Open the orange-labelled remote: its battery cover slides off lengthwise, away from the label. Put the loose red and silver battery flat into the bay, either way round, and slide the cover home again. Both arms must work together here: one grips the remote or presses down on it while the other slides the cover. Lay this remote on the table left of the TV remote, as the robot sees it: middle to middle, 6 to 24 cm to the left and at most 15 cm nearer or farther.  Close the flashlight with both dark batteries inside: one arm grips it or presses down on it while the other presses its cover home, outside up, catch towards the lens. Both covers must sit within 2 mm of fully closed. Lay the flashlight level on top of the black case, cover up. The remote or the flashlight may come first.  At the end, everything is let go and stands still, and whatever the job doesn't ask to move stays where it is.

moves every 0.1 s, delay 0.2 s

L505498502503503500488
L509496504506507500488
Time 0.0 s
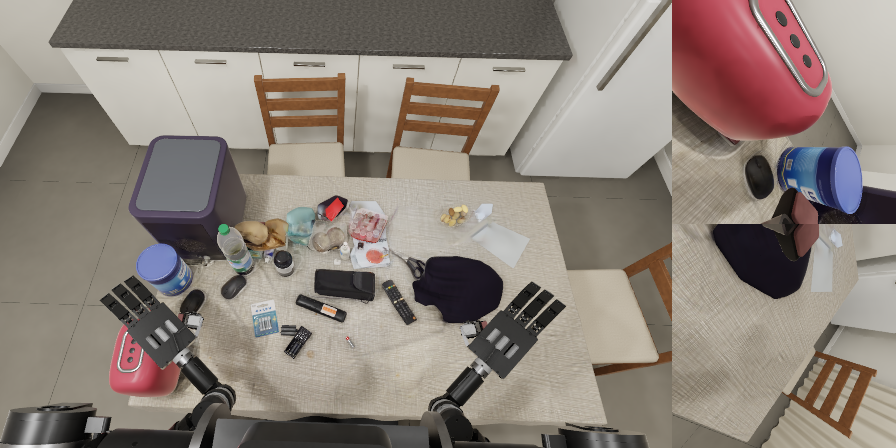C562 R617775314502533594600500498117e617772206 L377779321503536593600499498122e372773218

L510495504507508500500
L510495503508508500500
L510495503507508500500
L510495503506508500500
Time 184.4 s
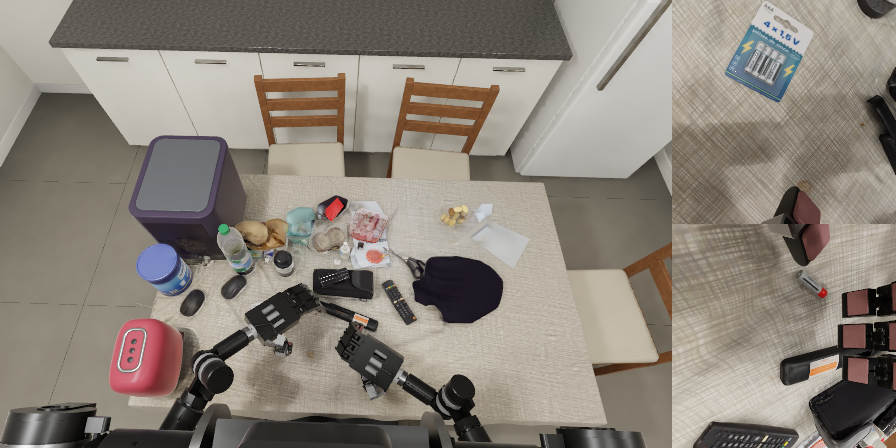C562 R520833301425564486483502599063e607771203 L464820316579550464493449414115e382773221

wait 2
R500501501
R500502502
R499504504
R499506506
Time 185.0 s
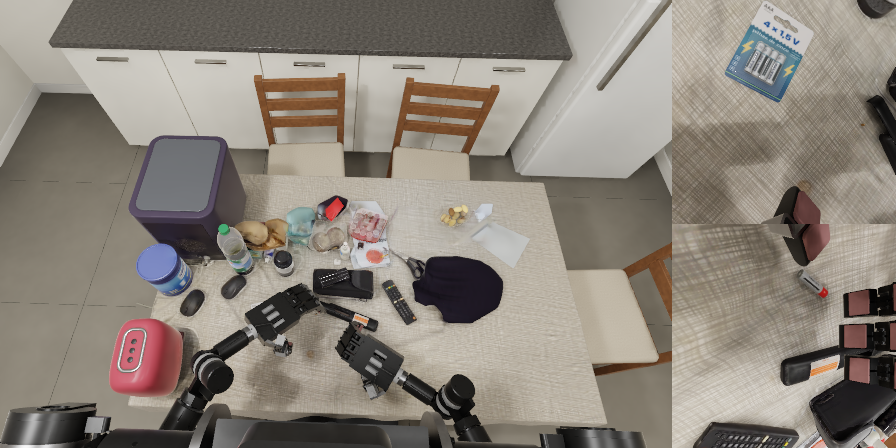C562 R520834302425564486483502599064e607772203 L464820316579550464493449414115e382773221

R500505505
R500503503
R500503502500499500500
R500504503
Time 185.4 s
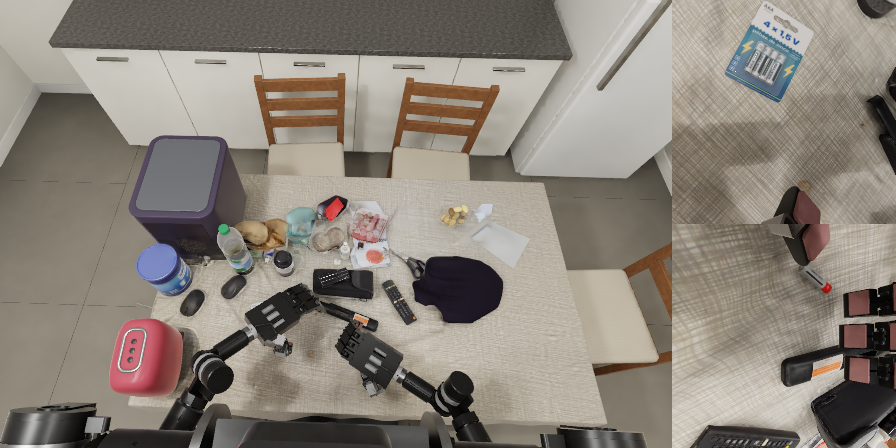C562 R520836303425564486483502599064e606772206 L464820316579550464493449414115e382773221

R500505503
R499504502
R499504502
R499504501
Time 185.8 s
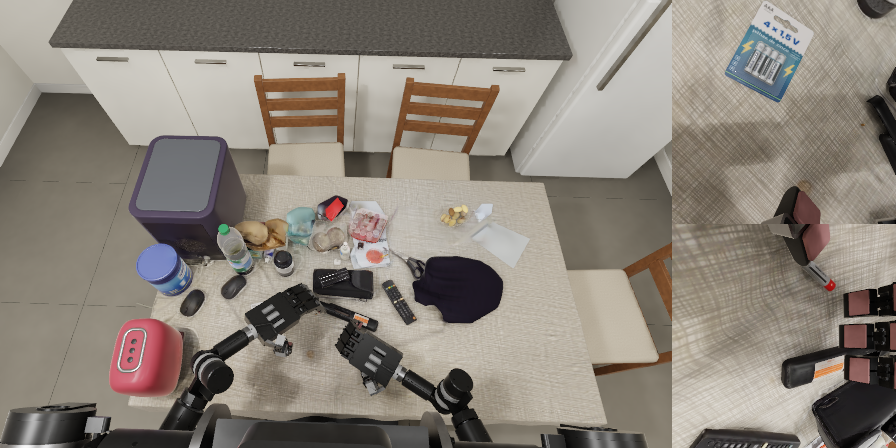C562 R520837304425564485482502598064e606772207 L464820316579550464493449414115e382773221

R499503501
R500503501
R500503500
R499502500
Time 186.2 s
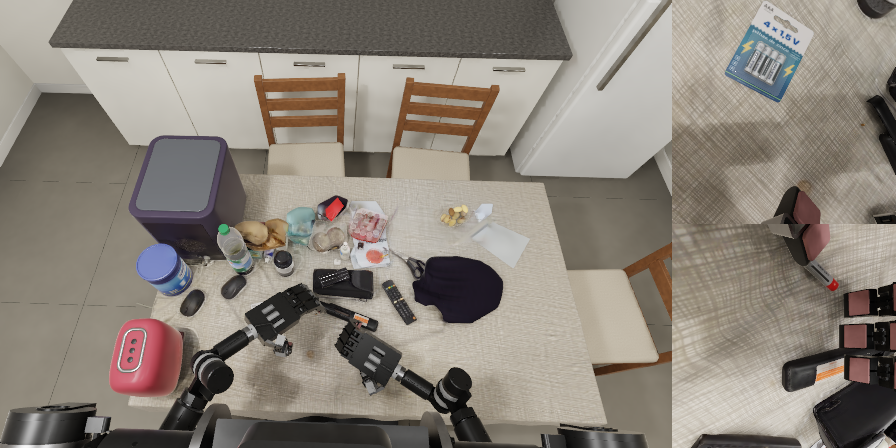C562 R519839305425564485482502598064e605773209 L464820316579550464493449414115e382773221

R499502501
R500503501
R500503500
R500503500
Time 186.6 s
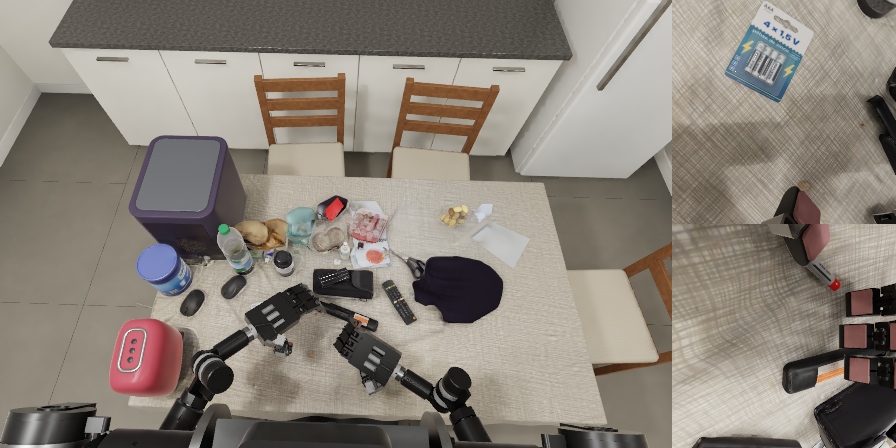C562 R519840305425564485482502598064e604773209 L464820316579550464493449414115e382773221

R499502500
R499502500
R500502500
R500502500
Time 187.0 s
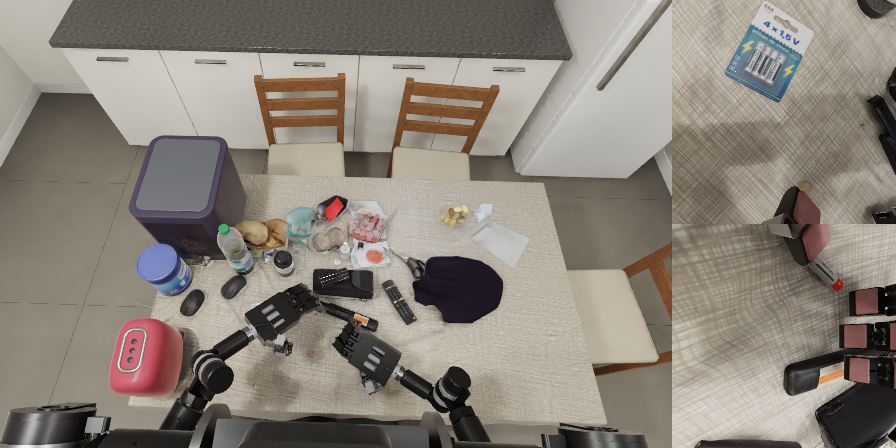C562 R519841305425564485482502598064e604773210 L464820316579550464493449414115e382773221

R499503500
R499503501
hold
hold
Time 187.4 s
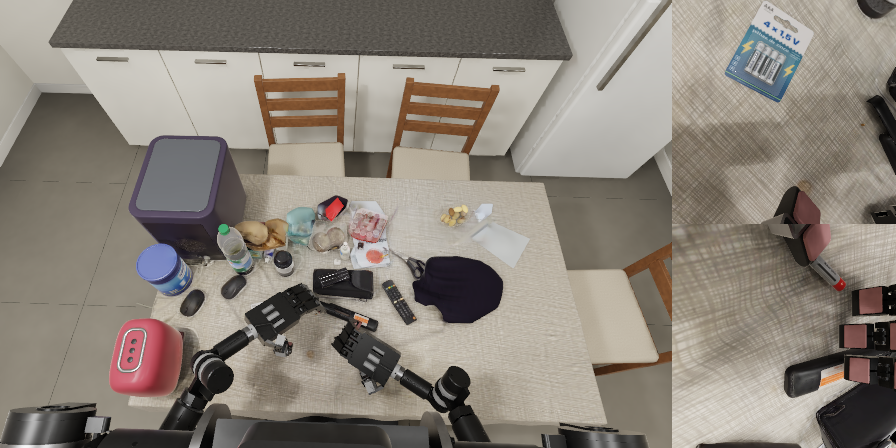C562 R519842306425564485482502598064e604773210 L464820316579550464493449414115e382773221

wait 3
R500501500500500500473
R500501500500500500473
hold
hold
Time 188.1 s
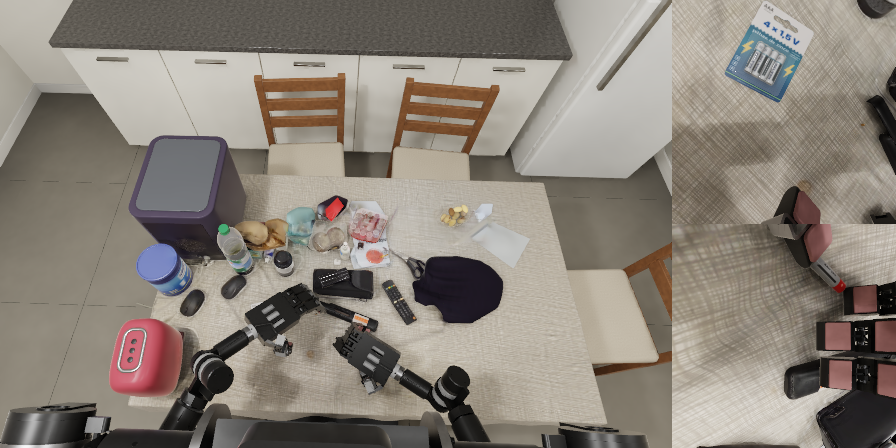C562 R519842306425564485482502598038e603773211 L464820316579550464493449414115e382773221

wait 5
R500482500
R500465500
R500478499
R500496499
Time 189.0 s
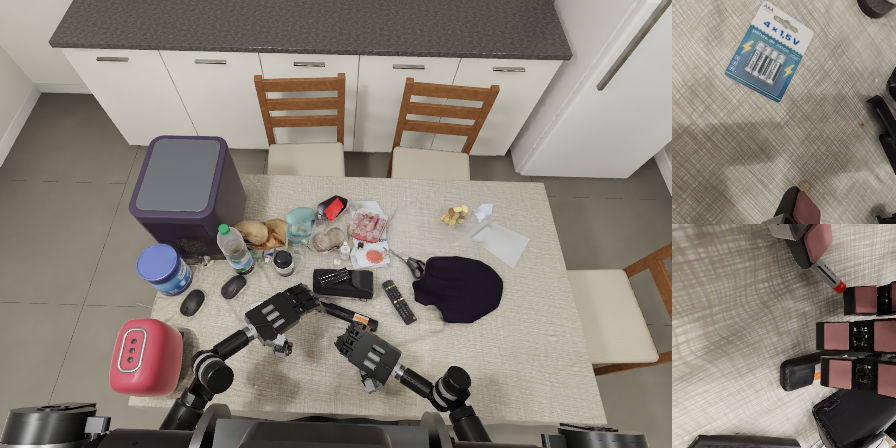C562 R519837306424564485483502598037e605773209 L464820316579550464493449414115e382773221

hold
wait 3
R499499501501498499500 L495501502
R498499502502497499500 L489501505
R498499503502498499500 L487501506
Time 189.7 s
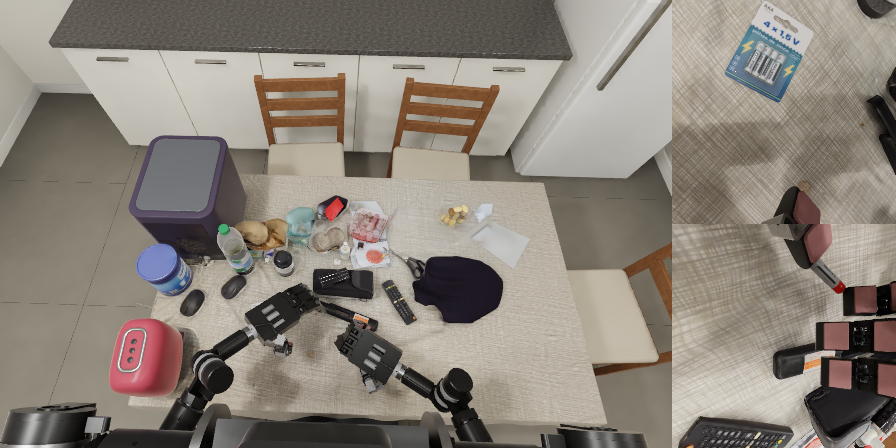C562 R519833306425564485482502598037e606772207 L464820316579550464493449414115e382773221

R498499503501498499500 L487502506
R498499503502498499500 L487502506
R498499504502498498500 L487502505
R498499503501498499500 L489501505
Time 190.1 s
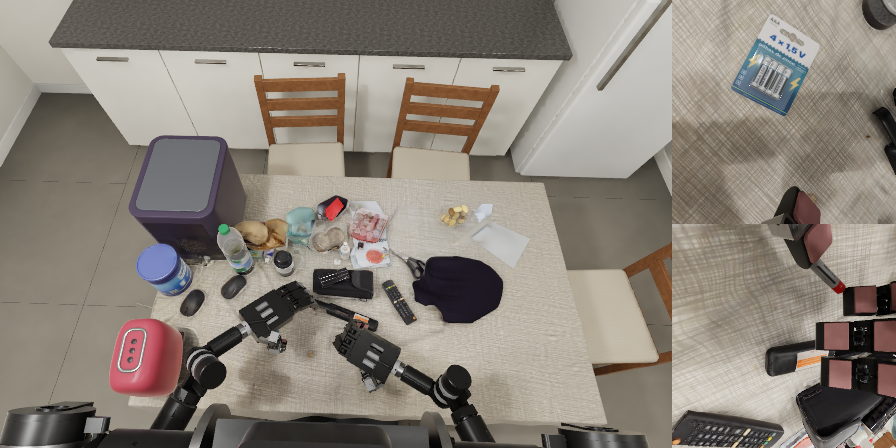C562 R518833307427566484478499598037e607773210 L459820319579550464493449414115e377773224

R495498506504495498500 L494500503
R493497509506492496500
R493496510506491495500
R492497511506491495500
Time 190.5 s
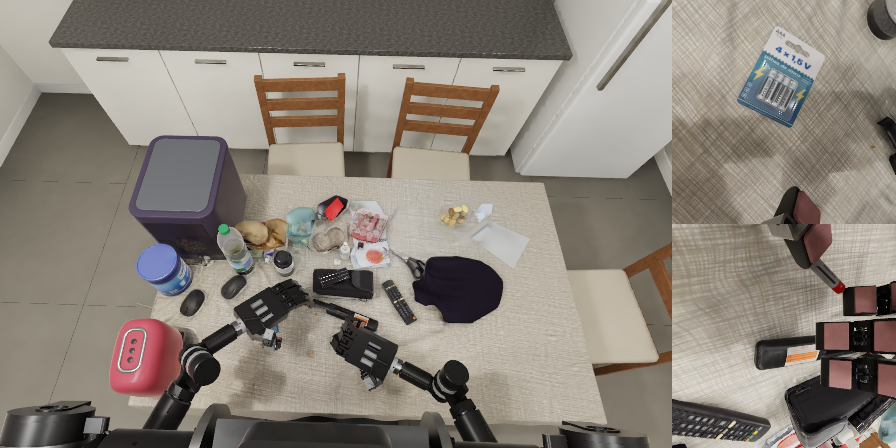C562 R516832309430569483472496596037e608773214 L455821321579550464493449414115e374773225

R492497512507492496500
R492497511506492496500
R494498507503494497500
R495499507504495497500
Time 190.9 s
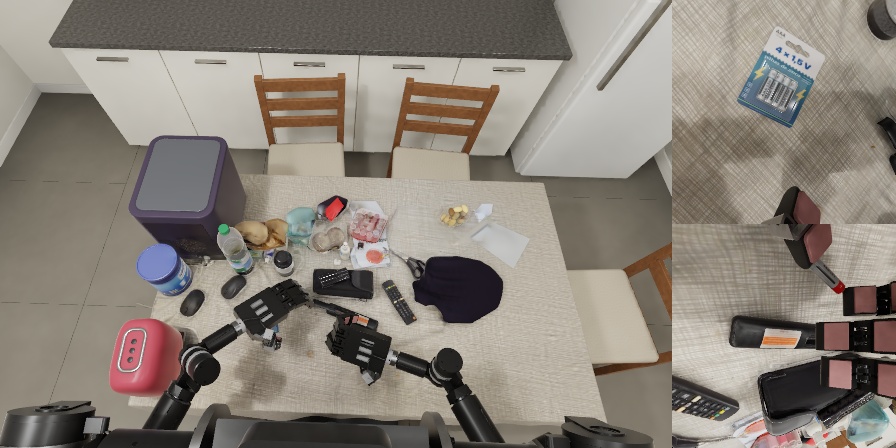C562 R513831313438576480459490590037e608774223 L455821321579550464493449414115e374773225

R494500507505494497500
R494499507504494497500
R495499507504495497500
R496499506504496498500
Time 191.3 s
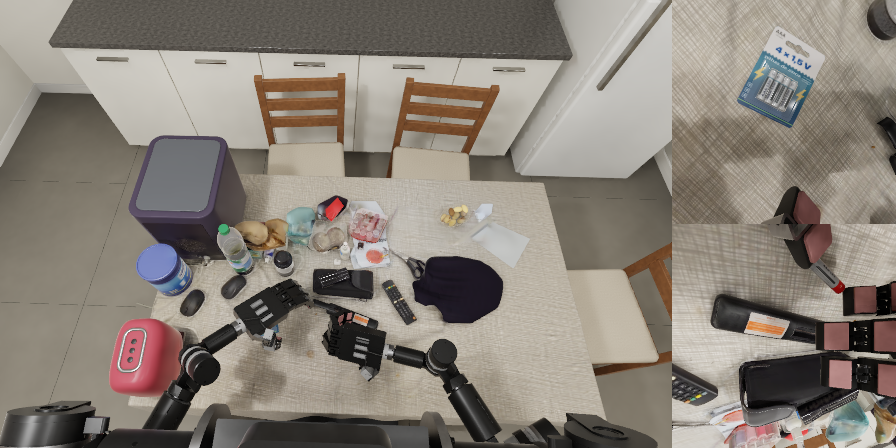C562 R510831316444580480450487586037e608774230 L455821321579550464493449414115e374773225

R496500505503496498500
R496501505502496498500
R496500505502496498500
R496500504503497498500
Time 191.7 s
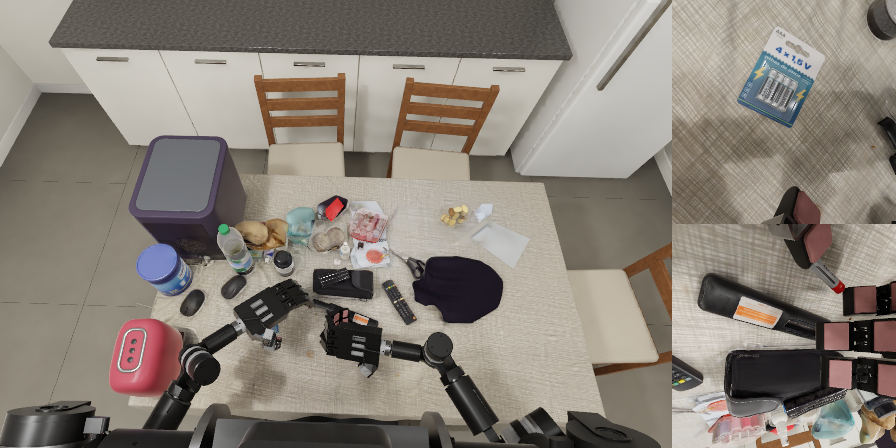C562 R509831319448583480444485581037e608774236 L455821321579550464493449414115e374773225

R497500504503497499500
R498500503502497499500
R498500503501498499500
R497500502501498499500
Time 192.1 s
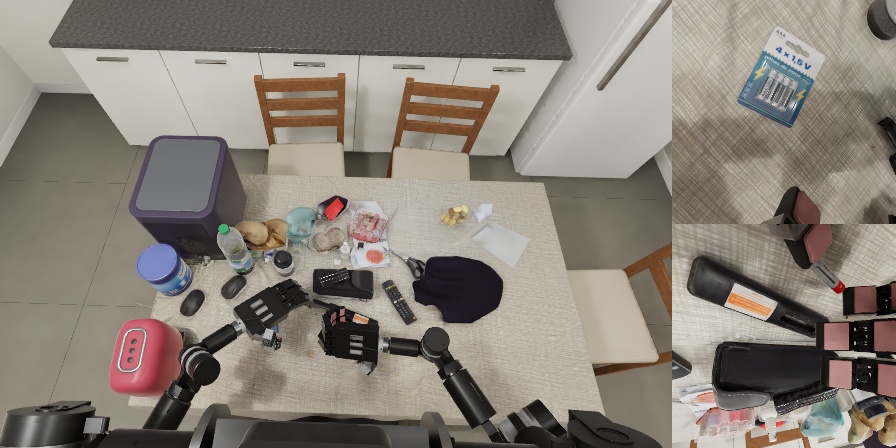C562 R507831321452585481439483578037e607773240 L455821321579550464493449414115e374773225

R498500502501498499500
hold
R499500502501499499500
R498500502
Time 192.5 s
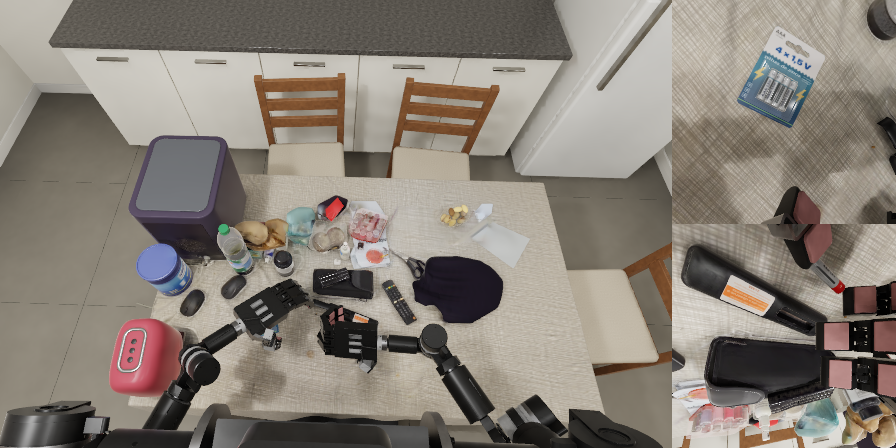C562 R507831322453586481437483576037e607773242 L455821321579550464493449414115e374773225

R498500502501499499500
R498500502502498499500
R498500502
R499500501501499500500
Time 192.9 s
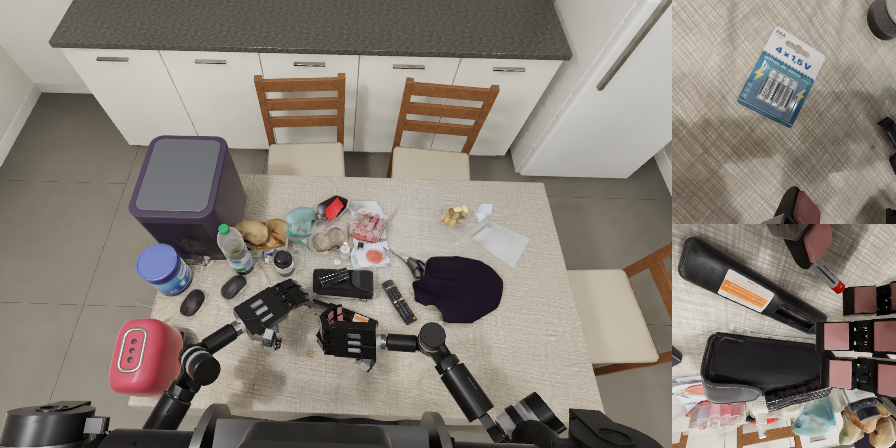C562 R506831322455587481435483574037e606773243 L455821321579550464493449414115e374773225

R499500501501498499500
R498500502
R498500503501498499500
R499500502
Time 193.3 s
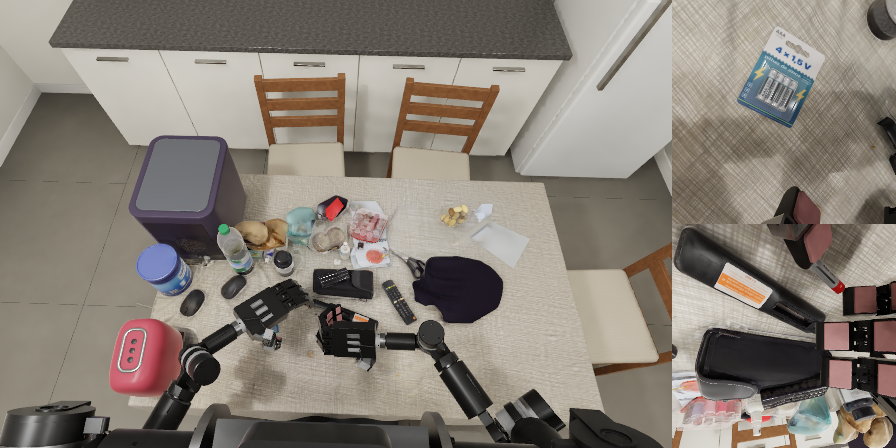C562 R505831323456588482433482572037e606772245 L455821321579550464493449414115e374773225

R499500502501499500500
hold
hold
hold
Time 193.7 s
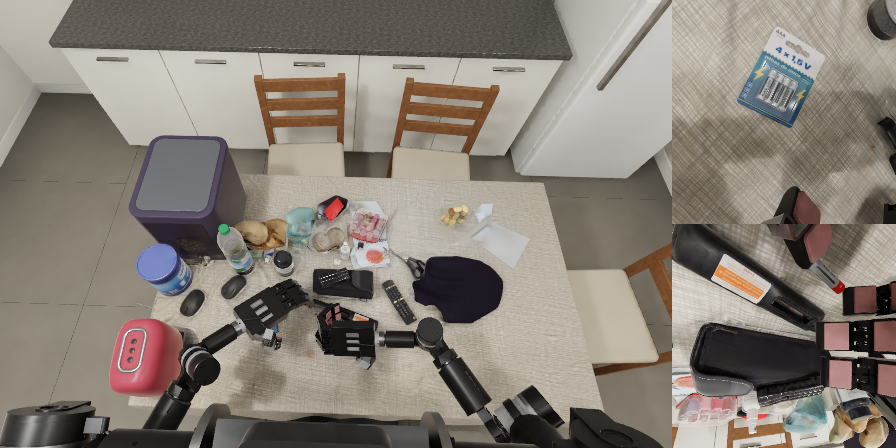C562 R505831324457589482432482571037e605772247 L455821321579550464493449414115e374773225

hold
R501500505
R502499511
R502499514
R502499514500499499500
R502499512
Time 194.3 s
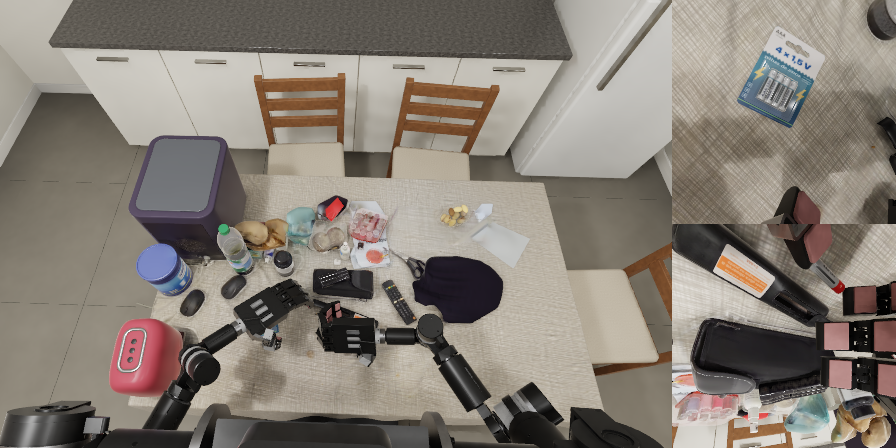C562 R506831327458589482432482571037e605771249 L455821321579550464493449414115e374773225

R501500507
R501500506
R501500508
R501500509
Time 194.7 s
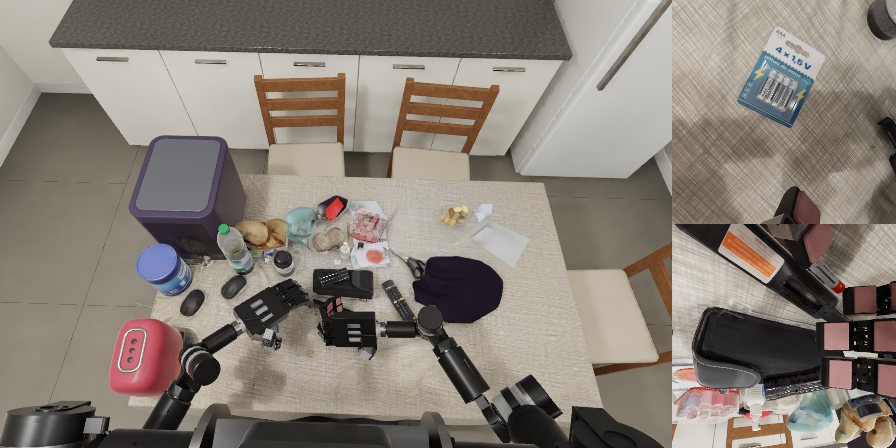C562 R506831331459589481431483570037e604770253 L455821321579550464493449414115e374773225

R502500508
R502500507
R501500506
R501500506500499500500
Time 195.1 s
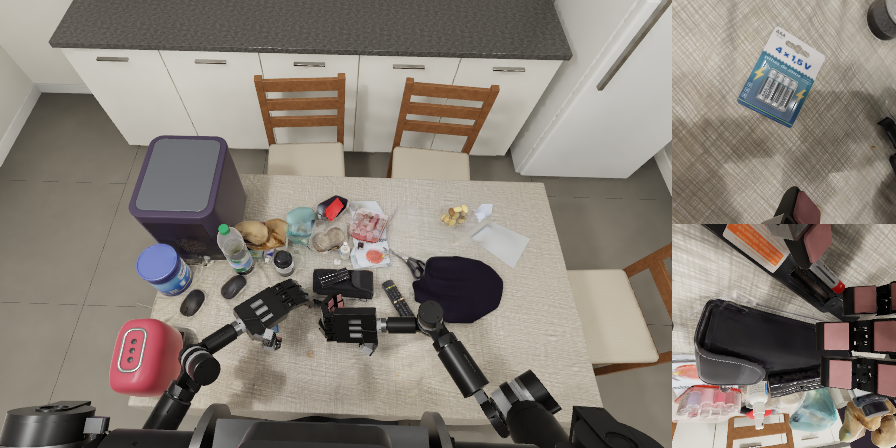C562 R507831334459589481431483570037e604769256 L455821321579550464493449414115e374773225

R501500506
R500500505
R500500504
R501500504
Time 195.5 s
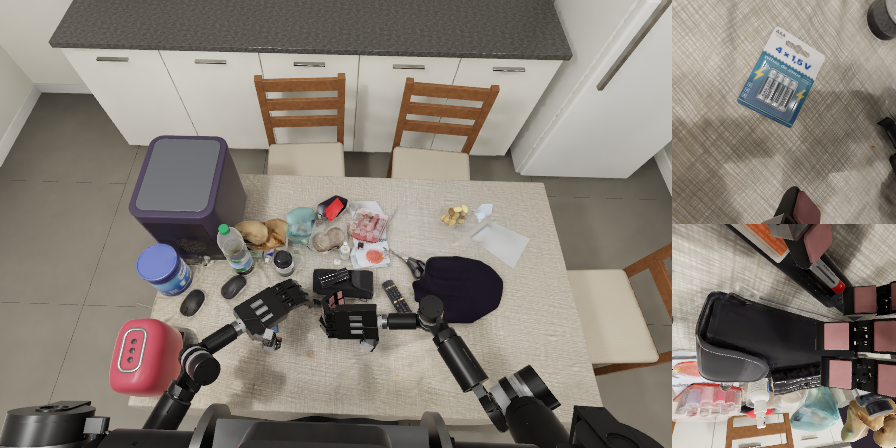C562 R508831337459589481430483569037e603768260 L455821321579550464493449414115e374773225

R501500503
R500501502
R500501502
R500501502
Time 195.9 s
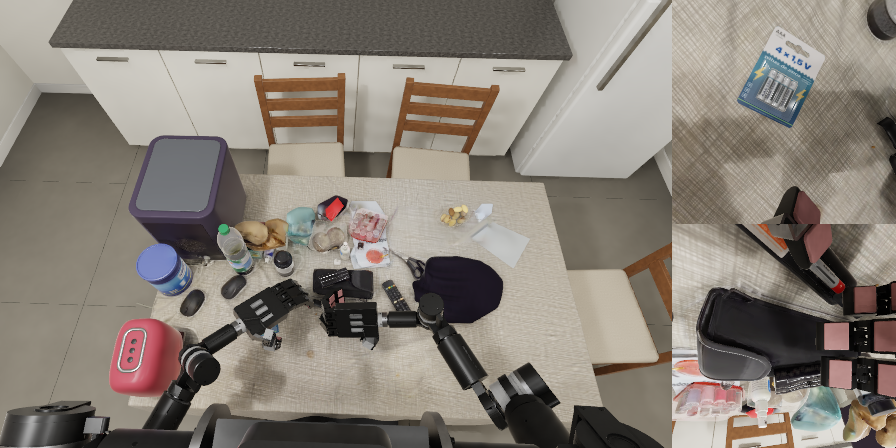C562 R508832338459589481430483569037e603767261 L455821321579550464493449414115e374773225

R500502502
R500502501
R500501501
R500501502
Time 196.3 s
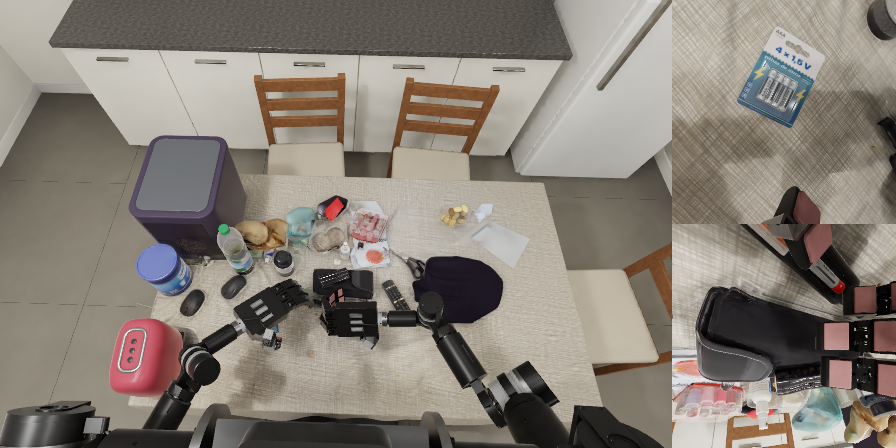C562 R508832339459589481430483569037e602767262 L455821321579550464493449414115e374773225

R500501501
R500502500
R500502500
R500502500
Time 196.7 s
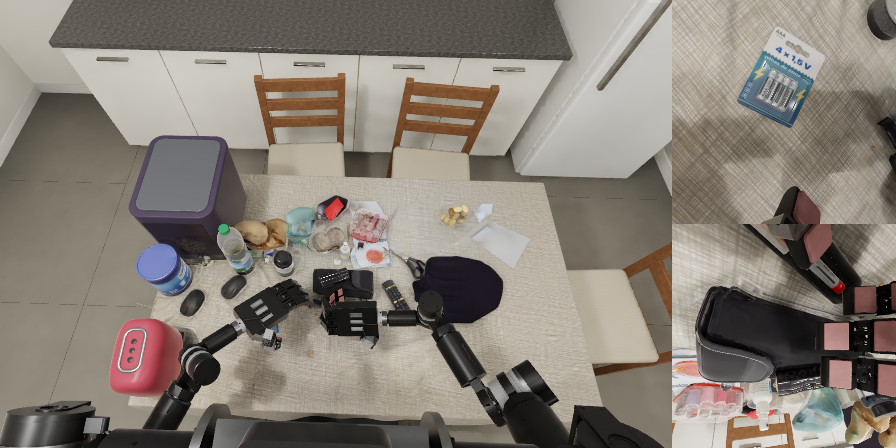C562 R508833339459589481430483569037e602766262 L455821321579550464493449414115e374773225

R500502500
R500502500
hold
hold
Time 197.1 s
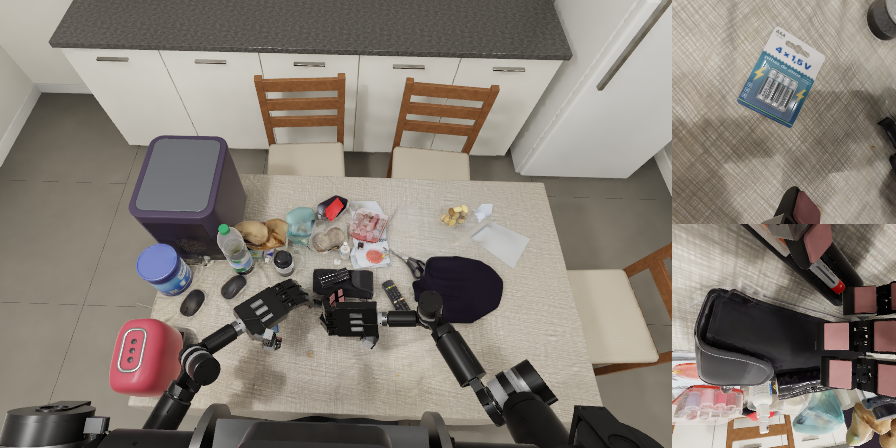C562 R508834339459589481430483569037e601766263 L455821321579550464493449414115e374773225

hold
hold
R500500501500499500516
R500500500500499500516
hold
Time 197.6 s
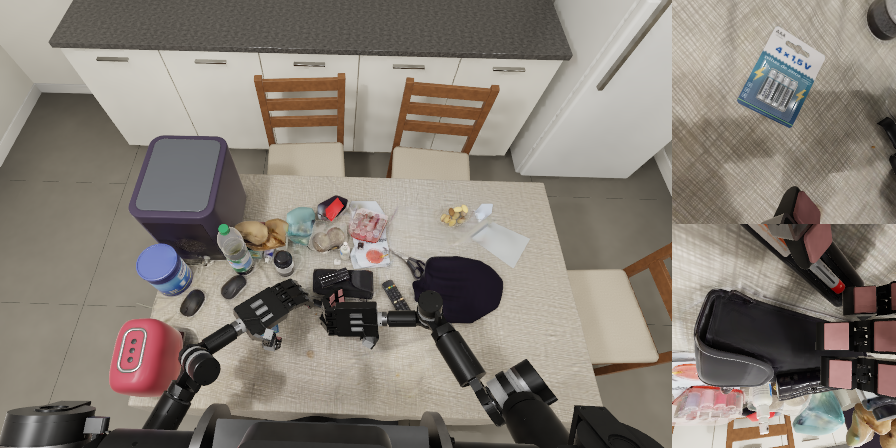C562 R508834339459589481430483569043e601766263 L455821321579550464493449414115e374773225

hold
hold
hold
hold
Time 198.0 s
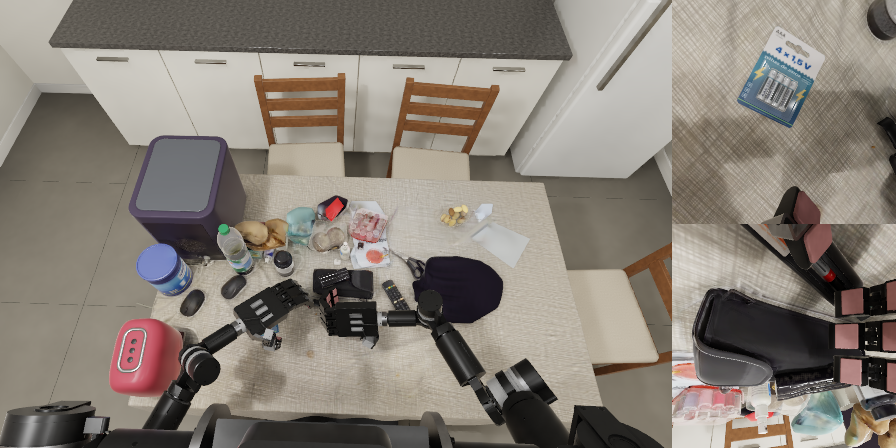C562 R508834339459589481430482569052e601766263 L455821321579550464493449414115e374773225

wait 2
R500499500
hold
R502495500
R503491500
R509486497
R516482494
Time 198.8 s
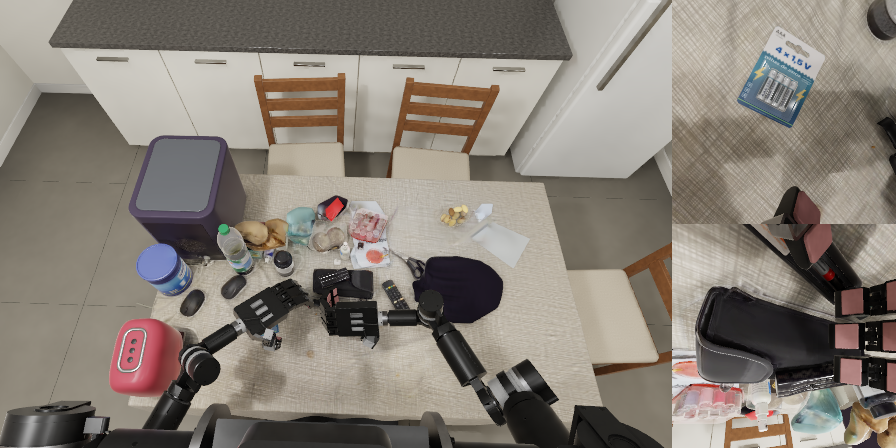C562 R509832339459589480430483569052e603766262 L455821321579550464493449414115e374773225

R521483494
R522485493
R513492496
R504498500
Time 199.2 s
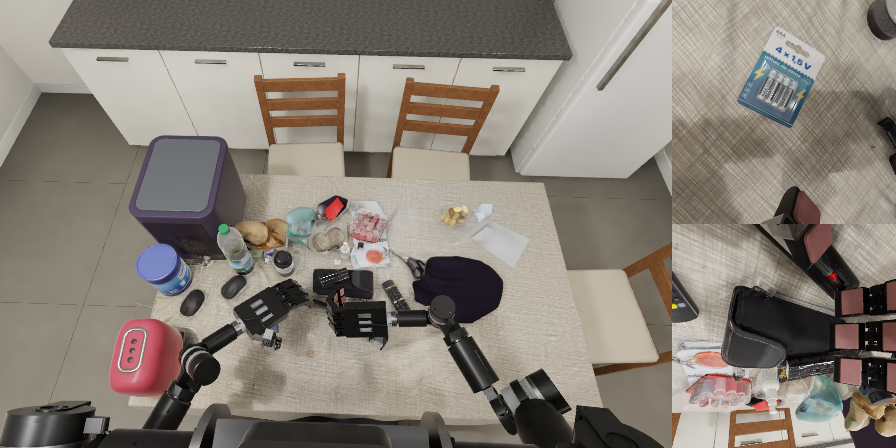C562 R515825336459589480430483569052e610768258 L455821321579550464493449414115e374773225

R500499500
hold
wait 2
R500500500500500500540 L498500501
R500500500500500500540 L495501502
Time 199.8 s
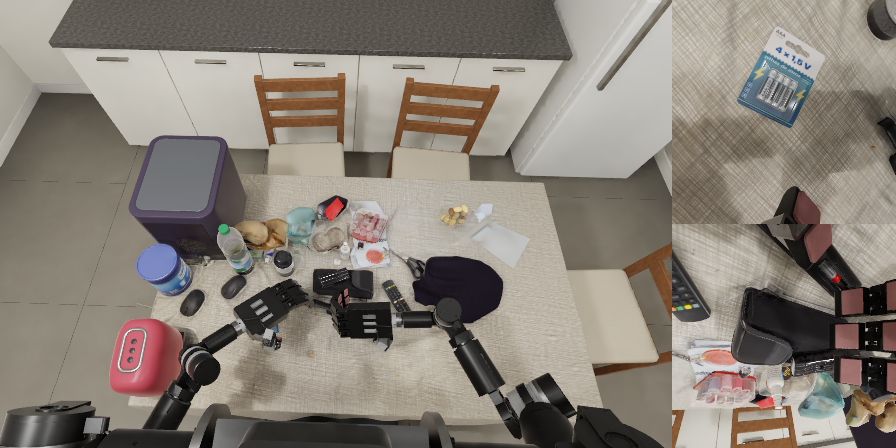C562 R518824336459589480430483569052e613769256 L455821321579550464493449414115e374773226

R500500500500500500531 L492500503
R500500500500500500520 L490500503
R502500498499501500506 L490500504
R504499497497501500500 L489500504
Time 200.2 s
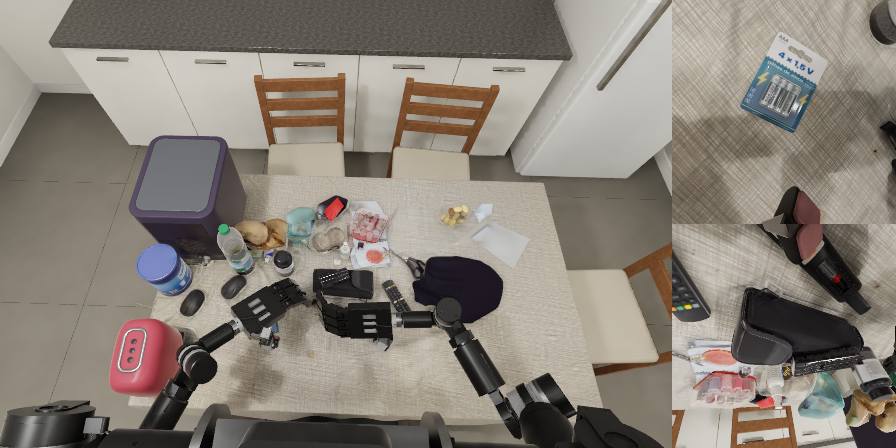C562 R518824336459589480430483569109e613769256 L453821322579550464493449414115e371773226

R507498495495502499500 L496501502
R510497494494503499500 L503501499
R509498494495502499500 L504501498
R509498495495502499500 L508502497
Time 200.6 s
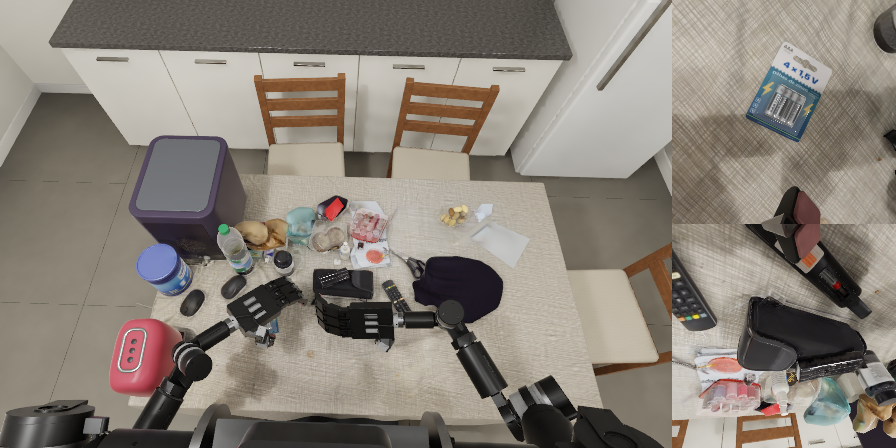C562 R520823334459588476431487572112e615769255 L450821323579550464494449414115e369773227

R509498494494502499500 L512502496
R509498494495502499500 L513502496
R508498495495502499500 L513502496
R508498495494502499500 L514502495
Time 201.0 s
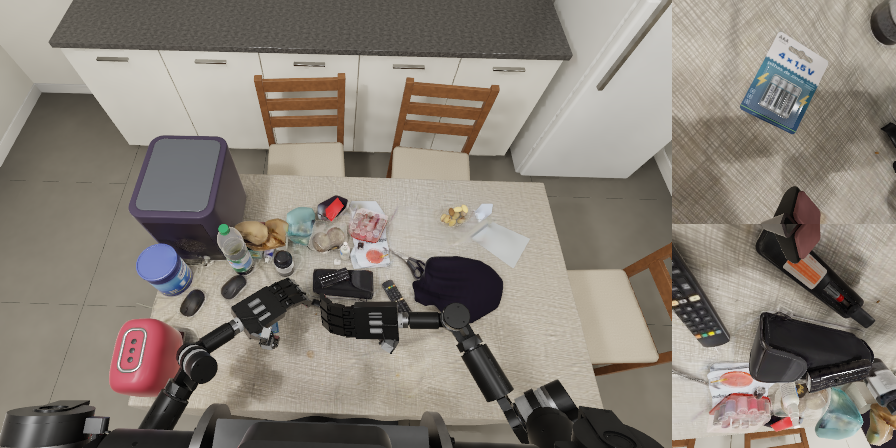C562 R524822331459586469434495575112e618769253 L454822322579550464494449414115e372773226

R506498497497501500500 L510501496
R506499497497501500500 L510501497
R507499495496502499500 L512502496
R506498496496502499500 L513502495
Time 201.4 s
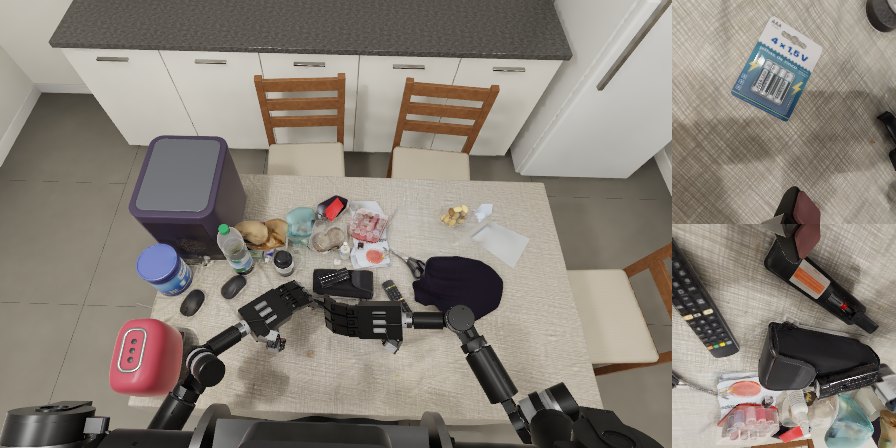C562 R526821328458584464436501576112e620769251 L459822320579550464494449414115e377773225

R506498496496501500500 L513502496
R507498496496501499500 L514502496
R507499496496502499500 L514502495
R506498496497502500500 L513502495
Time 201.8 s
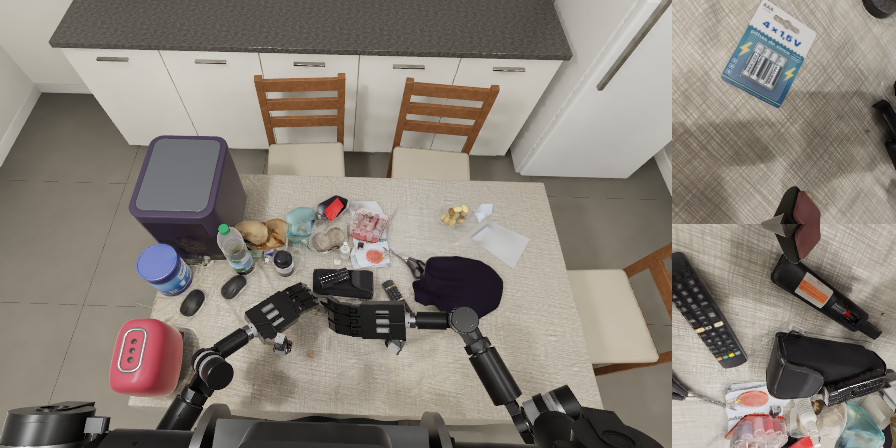C562 R529821326458581459437506578112e622769250 L464823318579550464494449414115e381774223

R505499496497501500500 L510501497
R507499496496501499500 L510501497
R509498494494502499500 L512502496
R510498494493502499500 L513502495
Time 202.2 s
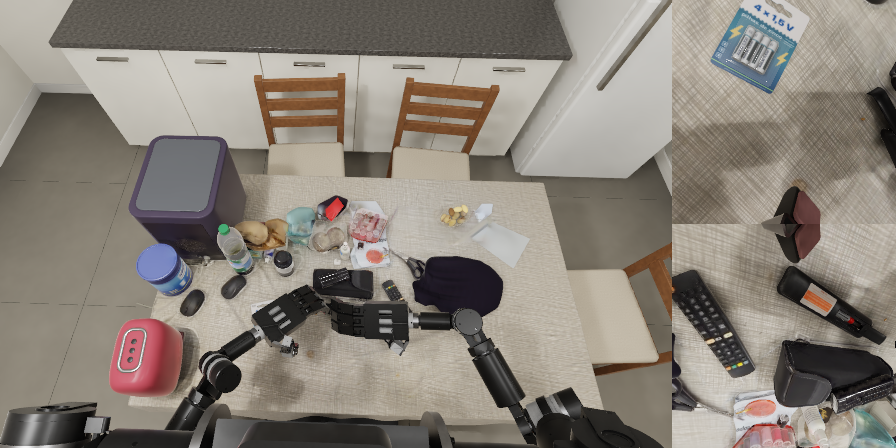C562 R532820324457579456439511579112e623769249 L469824316579550464494449414115e386773222

R510498493493503499500 L513502495500499500500
R509498495495502499500 L512501496
R510499494494502499500 L507500497
R511498493493503499500
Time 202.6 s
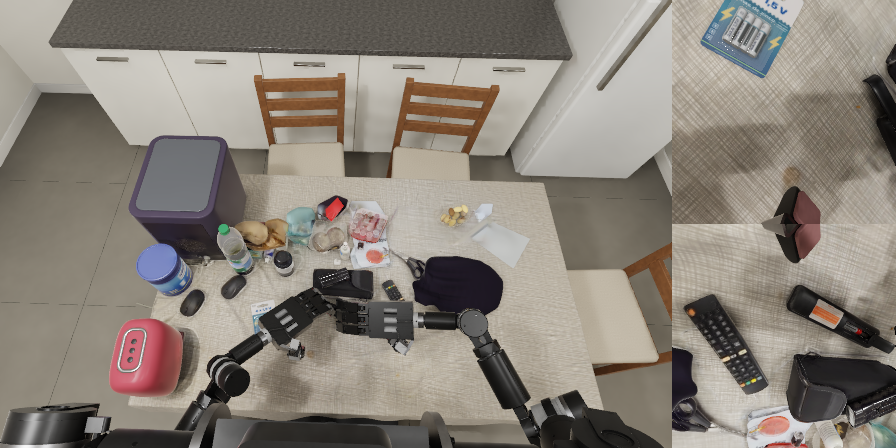C562 R535819321456575450442520579112e626769248 L474825315579550465494449414115e390773220

R511499493493503499500
R511499493493502499500
R508499495496501499500
R508500495496502499500
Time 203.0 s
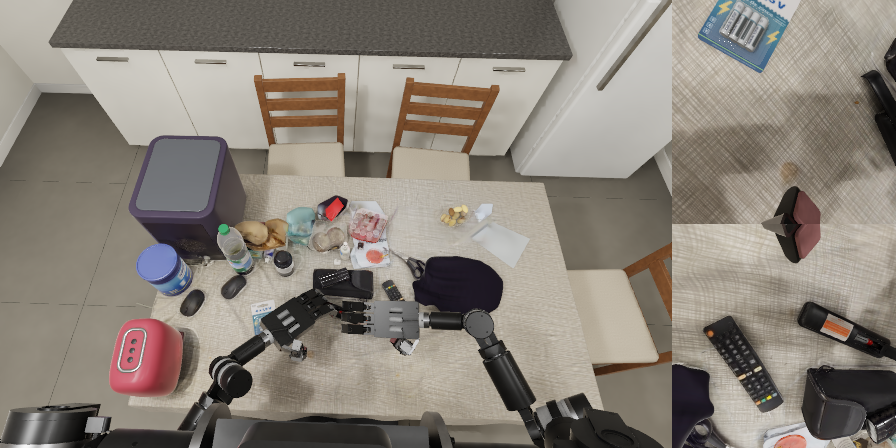C562 R540818317455568443446530578112e629769247 L475825314579550465494449414115e392773219

R510500493493503499500
R511500493493503499500e511497500
R511501493493503499500e511497500
R509501495495501499500
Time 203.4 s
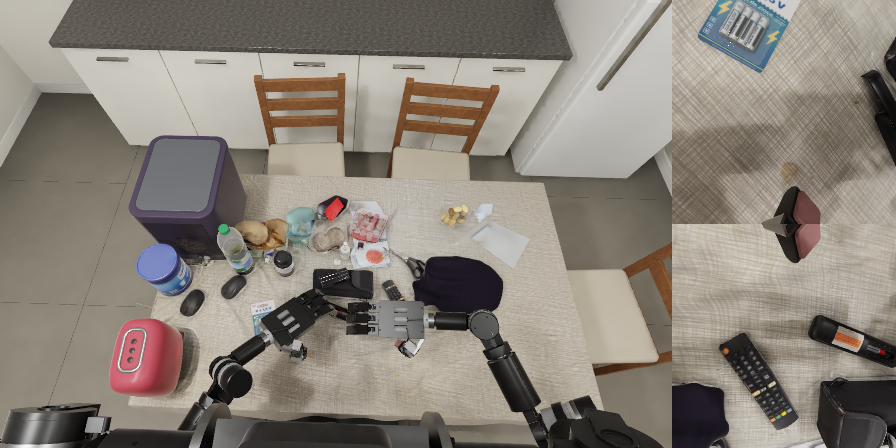C562 R544818314453563438449538577112e631768246 L475825314579550465494449414115e392773219

R508500495495501499500
R510500493493503499500
R510500494494503499500
R509501494494502499500
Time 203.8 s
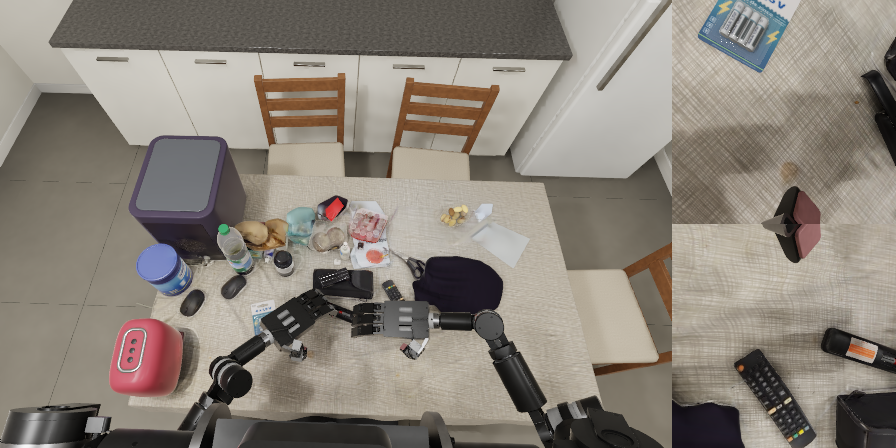C562 R547818312452558434451545575112e634767246 L475825314579550465494449414115e392773219

R509501494495502499500
R505500498
R504500498497501500500
R506500496496501499500
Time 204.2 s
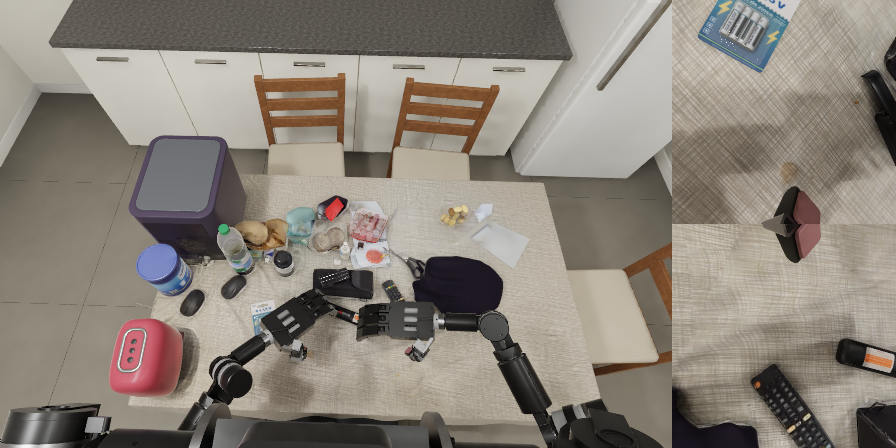C562 R551818309450552431455552572112e636767245 L475825314579550465494449414115e392773219

R506500496496501499500
R505500496496501500500
R505500497497501500500
R505500497498501499500
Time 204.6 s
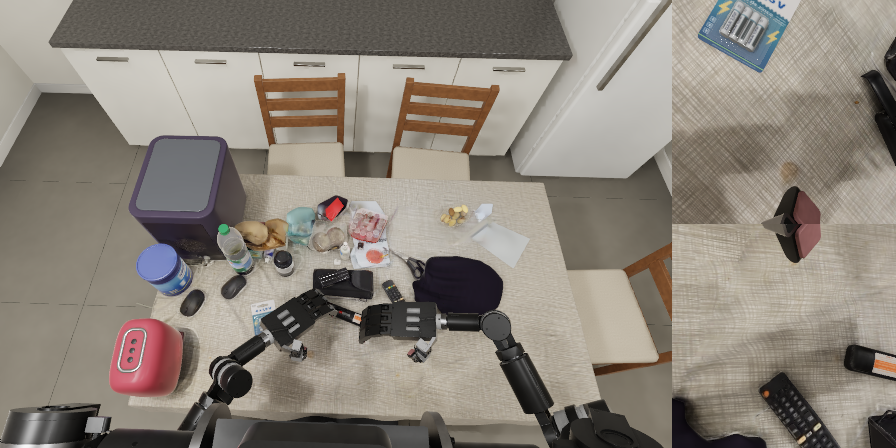C562 R553818307449548429456557570112e637767245 L475825314579550465494449414115e392773219

R505501497498501499500
R504501498497501500500
R503500498
R502500499
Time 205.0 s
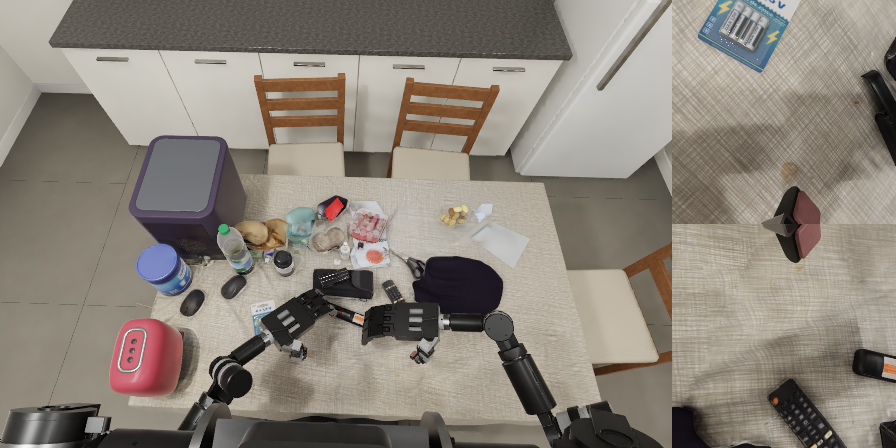C562 R555819305449546427458560568112e639766244 L475825314579550465494449414115e392773219

R502500499499501499500
R502500498498501499500
R502500498
R502500499498500500500
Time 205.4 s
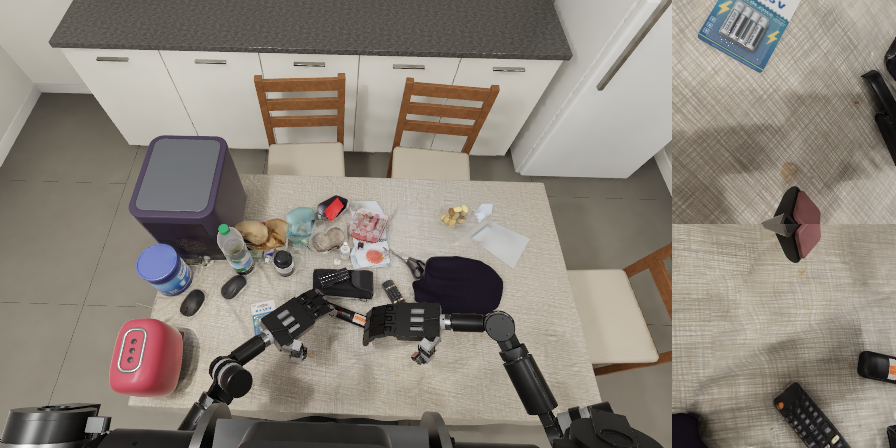C562 R556818305448544427459562567112e639766244 L475825314579550465494449414115e392773219

R502500499
R502500499499501500500
R502500499
R502500499499500500500
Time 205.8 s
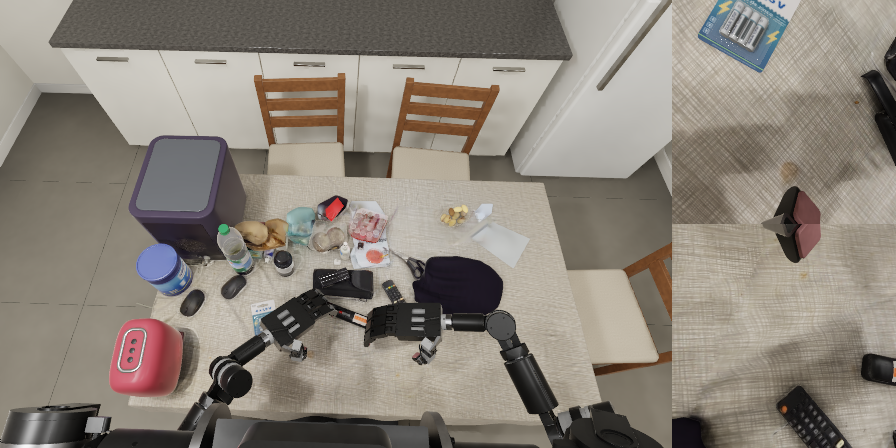C562 R557818304448543426459563566112e639766244 L475825314579550465494449414115e392773219

R502500498498501500500
R503500499
R503501499
R502500499499500500500
